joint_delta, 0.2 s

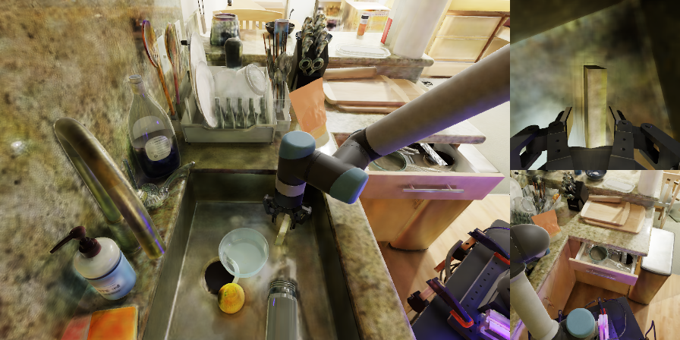R joints -165 -57 111 -145 -90 71, 505 276 -106, 0 0 -100, -83 -56 0, 42. Camera 209 609 502, 59 -44 -68, -58 -81 2

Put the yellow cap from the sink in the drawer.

R501473497530500501501
